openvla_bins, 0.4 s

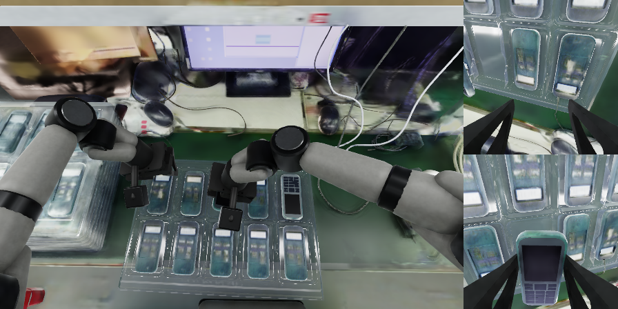R -15 99 640, -23 52 83, -97 -20 -14, 53. L -169 46 649, 28 44 86, -96 16 23, 65. Camera 700, -1 -48 -88

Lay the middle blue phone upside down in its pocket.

124 137 147 136 157 104 119 116 136 147 139 96 160 188
